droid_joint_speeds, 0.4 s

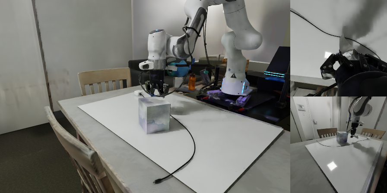R joints -11 27 3 -116 -2 142 -22, 588 -80 85, -2 -1 -100, -26 96 0, 52. Camera 1177 637 421, -55 -77 -32, -81 58 0

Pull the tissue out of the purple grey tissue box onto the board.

[0.01, 0.16, -0.01, 0.04, -0.05, 0.11, 0.04, 0.86]
